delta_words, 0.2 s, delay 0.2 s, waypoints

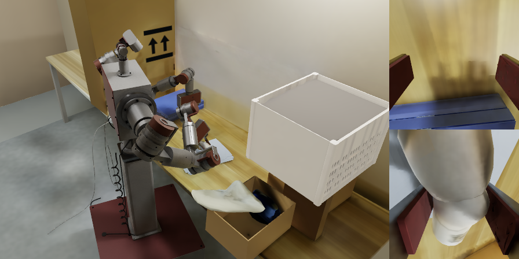R 65 1224 1618, 47 87 16, 63 -46 62, 40. L -37 1204 1937, -2 100 3, -86 -1 -51, 69. Camera 1308, 0 56 83, 100 0 0

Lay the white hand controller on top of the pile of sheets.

R left 16 down 32 away 12 ccw 5 close 40 L up 1 away 1 tipaway 0 open 1
